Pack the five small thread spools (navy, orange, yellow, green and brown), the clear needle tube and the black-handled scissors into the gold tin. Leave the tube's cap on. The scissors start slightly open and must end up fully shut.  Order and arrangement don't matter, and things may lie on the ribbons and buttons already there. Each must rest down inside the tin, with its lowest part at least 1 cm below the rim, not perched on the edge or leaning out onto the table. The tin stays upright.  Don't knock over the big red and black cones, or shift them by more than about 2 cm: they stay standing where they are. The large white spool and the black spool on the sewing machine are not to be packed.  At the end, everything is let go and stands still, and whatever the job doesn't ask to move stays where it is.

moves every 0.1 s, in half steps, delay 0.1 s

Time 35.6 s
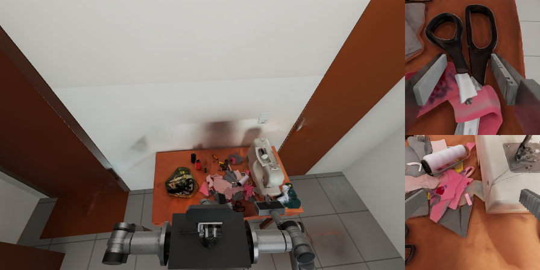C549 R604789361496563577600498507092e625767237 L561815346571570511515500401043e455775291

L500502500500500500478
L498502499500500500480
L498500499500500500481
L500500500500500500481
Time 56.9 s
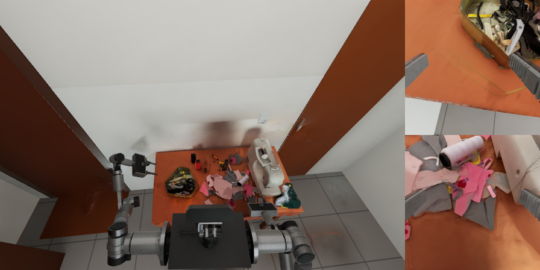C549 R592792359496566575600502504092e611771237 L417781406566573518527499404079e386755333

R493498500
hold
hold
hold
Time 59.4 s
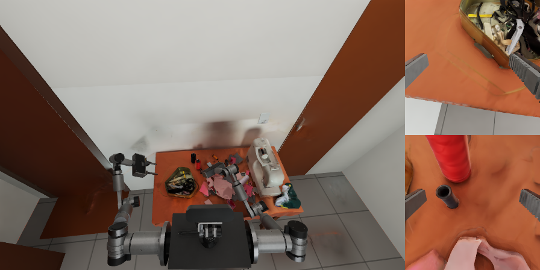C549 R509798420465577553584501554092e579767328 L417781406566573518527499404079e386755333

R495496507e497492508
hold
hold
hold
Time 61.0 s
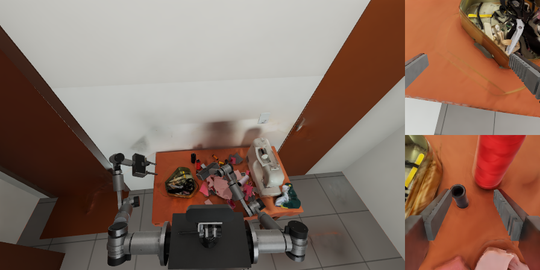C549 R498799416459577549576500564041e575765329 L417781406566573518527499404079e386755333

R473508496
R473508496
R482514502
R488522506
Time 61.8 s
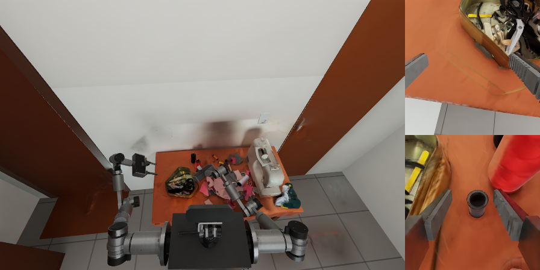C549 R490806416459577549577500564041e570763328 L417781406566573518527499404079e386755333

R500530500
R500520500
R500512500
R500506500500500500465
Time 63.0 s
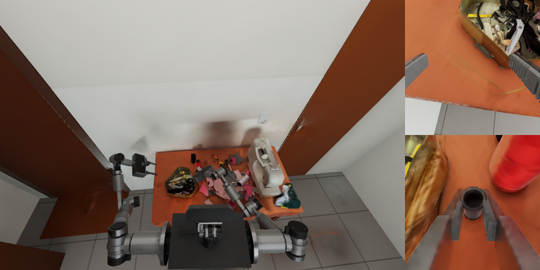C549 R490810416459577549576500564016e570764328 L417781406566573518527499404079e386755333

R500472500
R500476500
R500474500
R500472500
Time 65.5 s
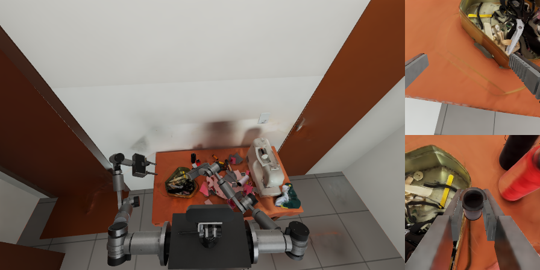C549 R483790411465579550582501557016e562755331 L417781406566573518527499404079e386755333

R456502472503520499490e464480489
R466498479504514501490e471484492
R479498488504508501490e485490494
R492500497e494496498
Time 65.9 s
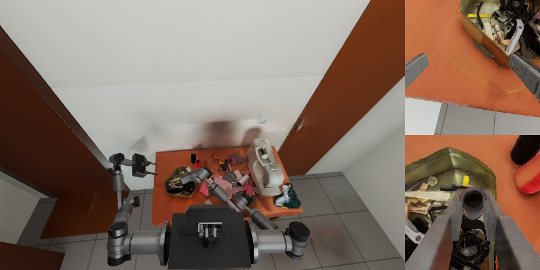C549 R474791405472578557590500544016e555752329 L417781406566573518527499404079e386755333

hold
hold
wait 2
R497510505
R496520509
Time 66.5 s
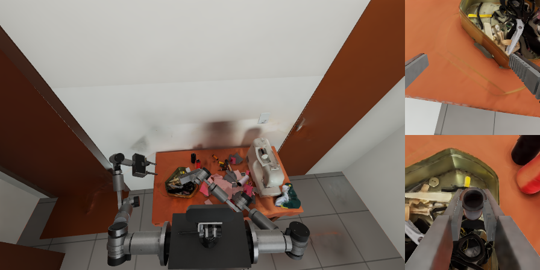C549 R473792405473577557590500543016e555751329 L417781406566573518527499404079e386755333

R495524511
R494526513
R492524512
R495514507
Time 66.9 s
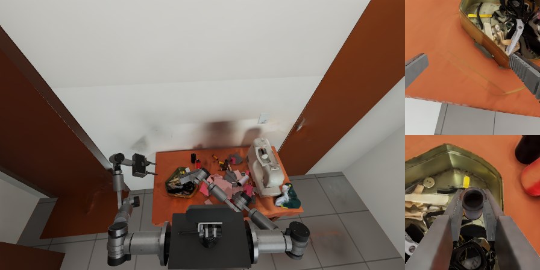C549 R472797408473577558590499543016e554751329 L417781406566573518527499404079e386755333

R495514507
R493522510e487494491
R494526513e484492491
R493524510
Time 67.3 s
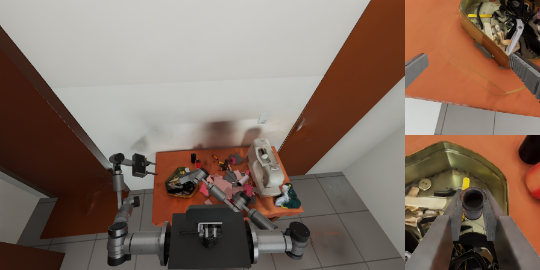C549 R471800410473577558590499543016e552750328 L417781406566573518527499404079e386755333

R495524511
R495516507
R498516503
R499524502
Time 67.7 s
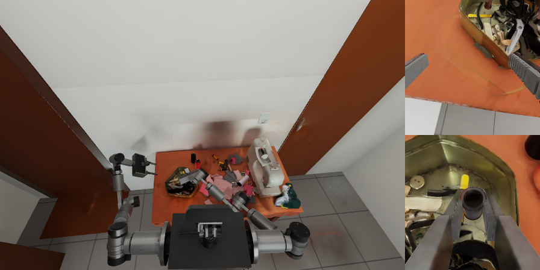C549 R470805411473577558590499543016e551749328 L417781406566573518527499404079e386755333

R500528500
R501520498
R500512500
R500506500498500499514
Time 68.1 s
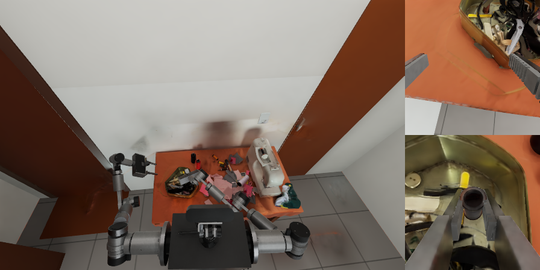C549 R470808412473577558590499543016e551748328 L417781406566573518527499404079e386755333

R500502500499500497512
R500500500501500498507
hold
hold
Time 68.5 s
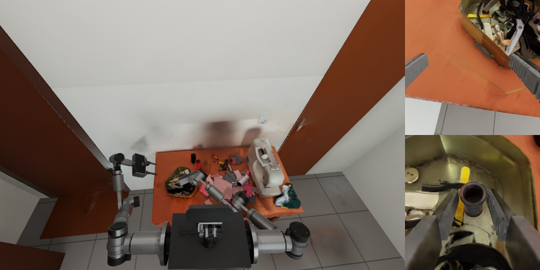C549 R470810411474578557590499543027e550748328 L417781406566573518527499404079e386755333

hold
R503492492
R507482486
R509480484
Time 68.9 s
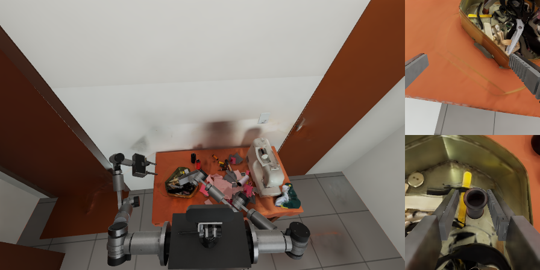C549 R469808411473577558590499544027e550748327 L417781406566573518527499404079e386755333

R508488488
R505484493
R502476497
R502472497
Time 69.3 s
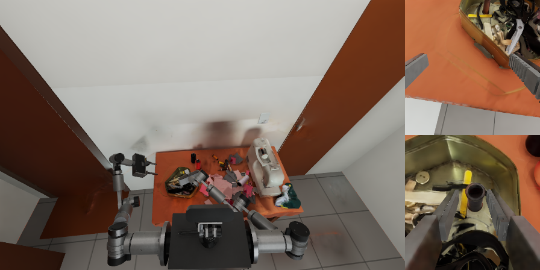C549 R470803409473577558590499544027e552751326 L417781406566573518527499404079e386755333

R502470497e495500494
R501482498e494500491
R501492496499500502523
R501492491500500500523
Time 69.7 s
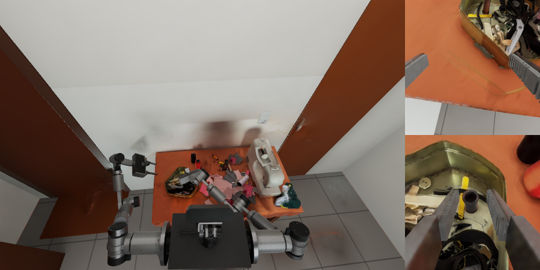C549 R471799409473577558590498543032e552751326 L417781406566573518527499404079e386755333

R502494494500500500514
hold
hold
hold
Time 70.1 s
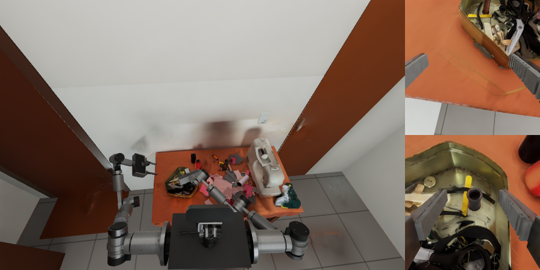C549 R471798407473577558590499544050e552752325 L417781406566573518527499404079e386755333

R511478512e504498508
R537418545503500502500e517490529
R568358571508500506500e531482546
R591320580513498506500e539474556
R594328565513498506500e537472552
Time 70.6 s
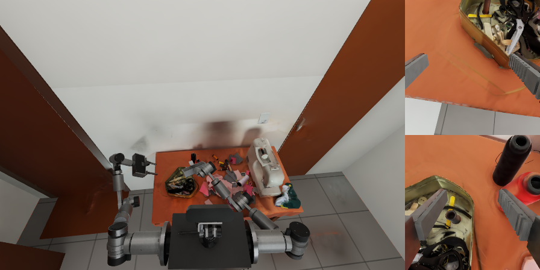C549 R481777417471574560590499545050e555749331 L417781406566573518527499404079e386755333

R568382539508498506500e525480534
R529454515e511492512
R505492503
hold
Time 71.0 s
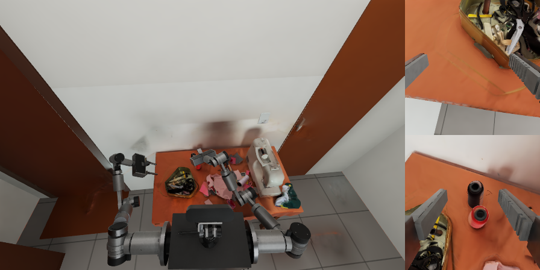C549 R492756425468570564589499545050e560745338 L417781406566573518527499404079e386755333

hold
hold
R503510507503500499500e507506500
R511532530504496498500e528514509
R527562555504490498500e554520520
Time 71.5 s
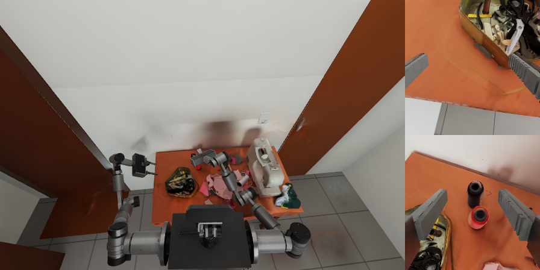C549 R492758426468569564589499546050e562746339 L417781406566573518527499404079e386755333

R550588576504490501500e579526526
R578608588503494502500e595530524
R606616593e603526520
R627610588502504504500e602522515
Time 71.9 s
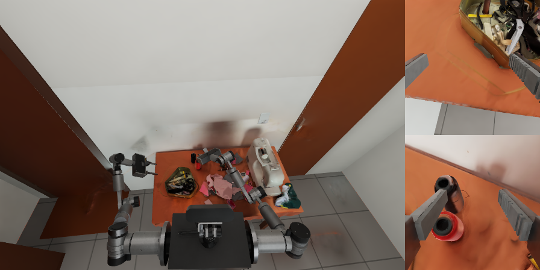C549 R504777442463567564585498552050e578751343 L417781406566573518527499404079e386755333

R633594578504510505500e596522506
R620572559502512504500e575514501
R578540535503508502500e546508500
R531516514e518504498
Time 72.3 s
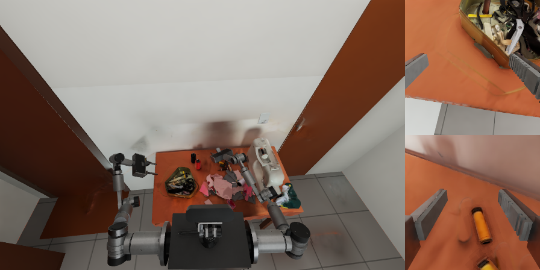C549 R527794456465565567588499547050e594754345 L417781406566573518527499404079e386755333

R505504503
hold
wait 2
R501512498
R499524497
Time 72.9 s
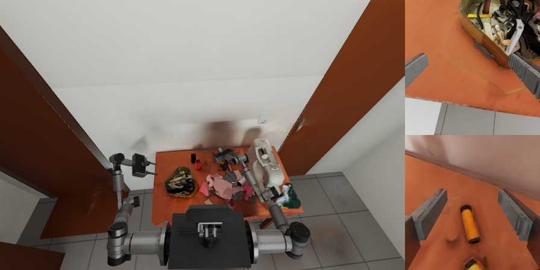C549 R531796458466564568589499546050e597755345 L417781406566573518527499404079e386755333

R499528497
R498528496
R499528497
R499528497
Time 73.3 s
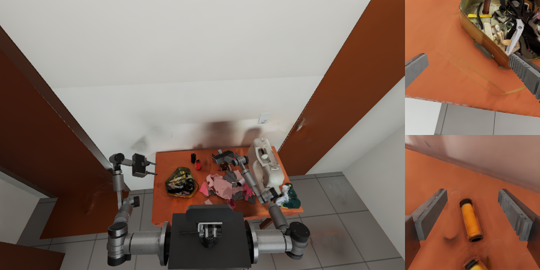C549 R531802457466564568589499546050e596757343 L417781406566573518527499404079e386755333

R499528497e484510489
R498528496e482512487
R498530496
R499528497
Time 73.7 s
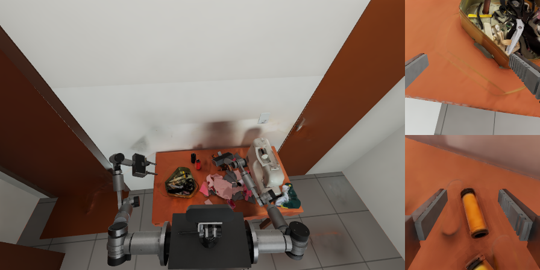C549 R531808456466565568589498546050e594759341 L417781406566573518527499404079e386755333

R501526498
R498528499
R498528499
R500516500
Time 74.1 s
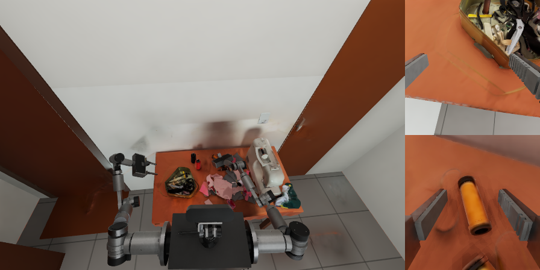C549 R531814456466564568589499546050e593760341 L417781406566573518527499404079e386755333

R500508500
R500508500
R500506500499500502460
R500502500499500502460
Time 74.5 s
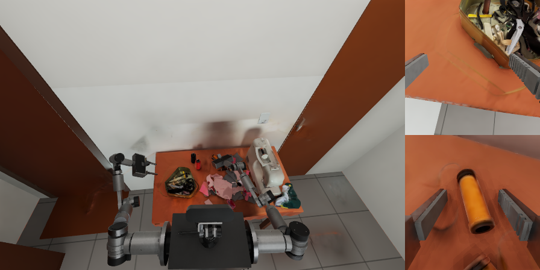C549 R531815456465564568589499546046e592760340 L417781406566573518527499404079e386755333

R500500500500500500466
R500500500498500499480
R500500500498502499489
R500500500500500500489e492504494
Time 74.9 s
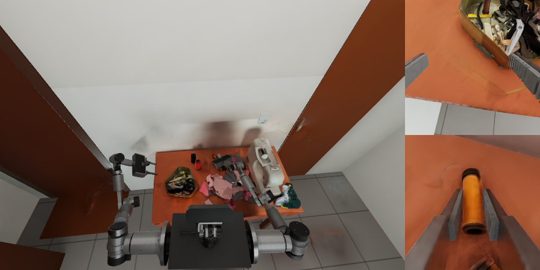C549 R530815456465565568589500546018e592759340 L417781406566573518527499404079e386755333

R500502500500500500489
R498490499
R500476500
R502472501
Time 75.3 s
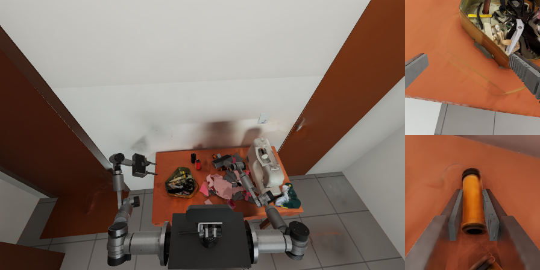C549 R530814456465565568589500546018e591760340 L417781406566573518527499404079e386755333

R502476501
R502474501
R502470501
R503470502
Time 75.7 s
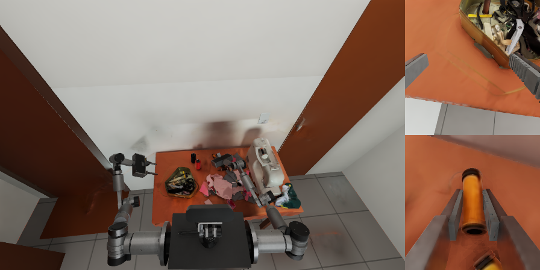C549 R529810455465565567589500546018e592760340 L417781406566573518527499404079e386755333

R503472502
R503484502
R503496502
hold
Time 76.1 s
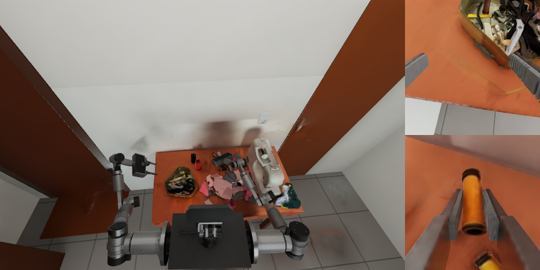C549 R529806455465565567589500546018e593759341 L417781406566573518527499404079e386755333

hold
hold
hold
hold
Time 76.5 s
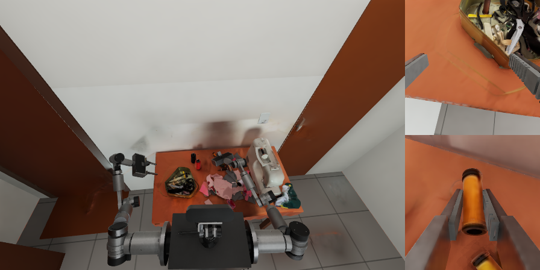C549 R530806455465565567589500546018e592759341 L417781406566573518527499404079e386755333

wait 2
R477484491500496500490e490498500
R422442468500490500490e466492501
R371394440500486500490e438484501
R357362423500486500490e421478499
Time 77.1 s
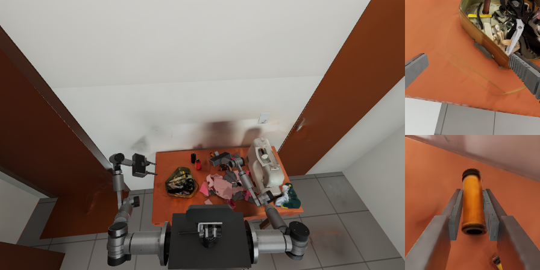C549 R520798450463566565587500550018e588758340 L417781406566573518527499404079e386755333

R378356416500490500490e417474494
R413374422e429478490
R452420450502500501490e457486492
R482468480e483496496
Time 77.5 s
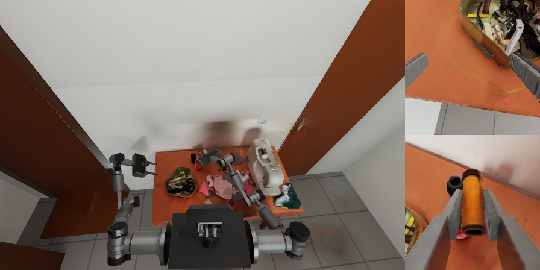C549 R498771435459565563584500555018e573754340 L417781406566573518527499404079e386755333

R498494496
hold
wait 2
R472520488e490502493
R403568454498494499490e465506476
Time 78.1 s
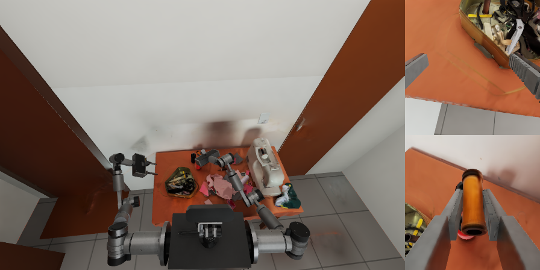C549 R496769433459565564584499554018e570753338 L417781406566573518527499404079e386755333

R337616412498486499490e438508457
R316632380500484500490e427508444
R341614378503484499490e434504447
R398570415503488499490e456500462
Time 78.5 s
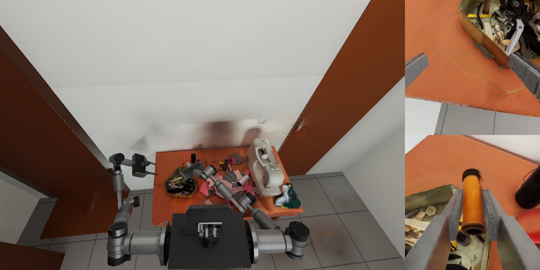C549 R469789418455565561580500559018e561755332 L417781406566573518527499404079e386755333

R459526464e480498484
R492502494
hold
hold
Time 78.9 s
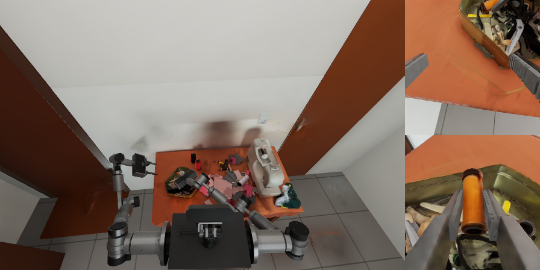C549 R456799406452565559577499564018e555755326 L417781406566573518527499404079e386755333

hold
R499512504
R499524509
R499526509
R497526508
R497526508
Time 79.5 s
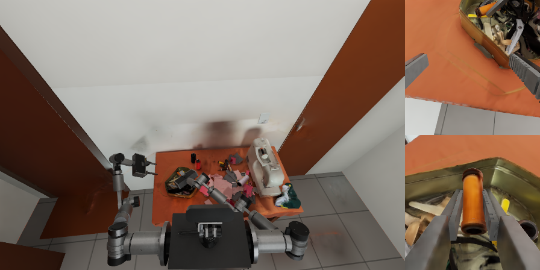C549 R456803408453565559577499563018e555754326 L417781406566573518527499404079e386755333

R498514506
R497516501
R498524499
R500528500
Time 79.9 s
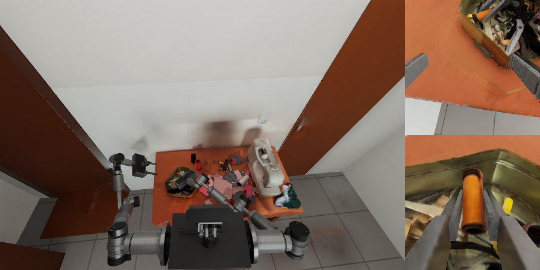C549 R456807410452565559577499563018e554753326 L417781406566573518527499404079e386755333

R500520500
R498512499
R498506499500500500514
R500502500499500502511
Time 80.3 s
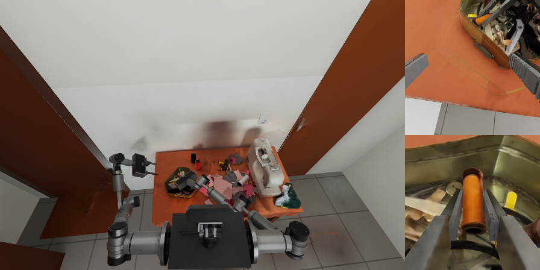C549 R456811410452565559577499563020e553753326 L417781406566573518527499404079e386755333

R498500499499500502506
hold
hold
hold
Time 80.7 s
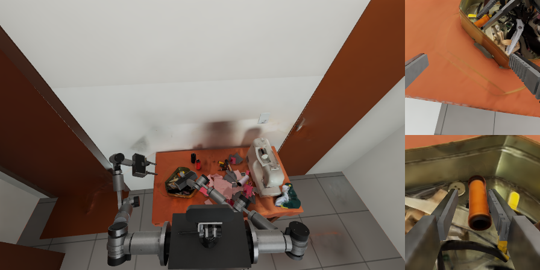C549 R455810410452565559577499564029e553753326 L417781406566573518527499404079e386755333

R500488500
R500474500
R500470500
R500476500
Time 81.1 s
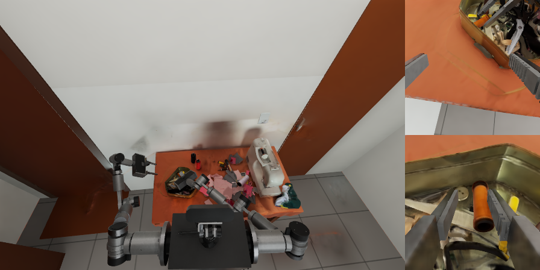C549 R454808409451565559577500564029e553753326 L417781406566573518527499404079e386755333

R500484500
R500486500
R500480500500500500514e497502493
R500474500500500500514e497502493
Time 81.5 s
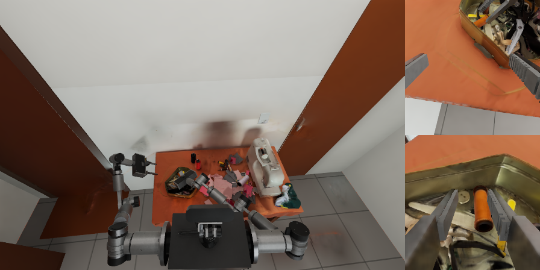C549 R455804409452565559577500564033e554753326 L417781406566573518527499404079e386755333

R500472500500500500507
R500476500
R500488500
hold
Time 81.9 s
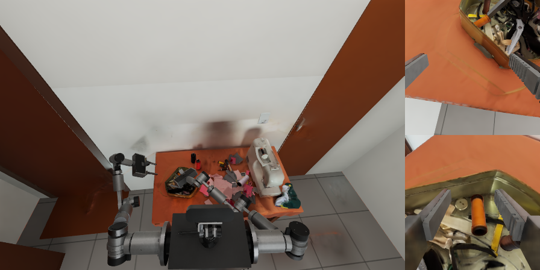C549 R455799409452565559577500564043e554753326 L417781406566573518527499404079e386755333

hold
hold
R501494498e501502498
R501482496501498503500e502506494
R502464497499498504500e502510490
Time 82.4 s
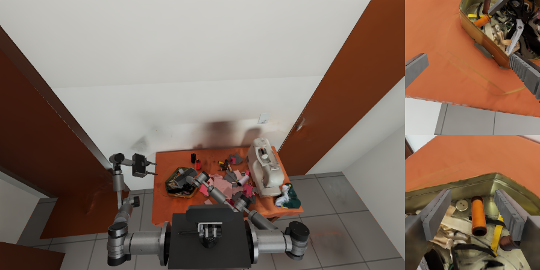C549 R455797409451564559577500564043e554753326 L417781406566573518527499404079e386755333

R513448499498498506500e502512487
R529434508499498509500e505518482
R554432520499502509500e508522478
R584432534500506507500e509522477
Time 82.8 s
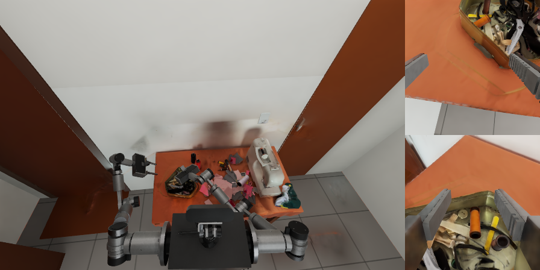C549 R459784410447562558575503566043e554756323 L417781406566573518527499404079e386755333

R619438546501510506500e510524475
R653456553499516504500e512526472
R684478550499520502500e514526473
R707500539497522498500e515524471
